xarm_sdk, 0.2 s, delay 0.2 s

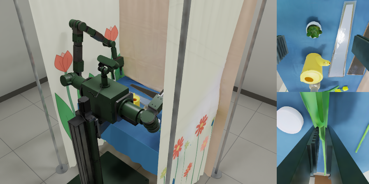R 373 -238 64, -31 -9 -95, 28 -96 0, 8. L 388 281 231, 0 -11 -99, 100 0 0, 86. Camera -865 -1010 1289, 63 53 -56, 64 -76 0
right.set_servo_cartesian([373.1, -238.2, 63.5, 179.9, 18.6, 16.0])
right.set_gripper_position(75)
left.set_servo_cartesian([388.3, 281.2, 231.1, 179.9, 6.1, 90.1])
left.set_gripper_position(849)

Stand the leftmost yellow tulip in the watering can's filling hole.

right.set_servo_cartesian([392.9, -224.8, 71.1, 180.2, 11.9, 17.1])
right.set_gripper_position(0)
left.set_servo_cartesian([388.3, 281.2, 231.1, 179.9, 6.0, 90.0])
left.set_gripper_position(841)
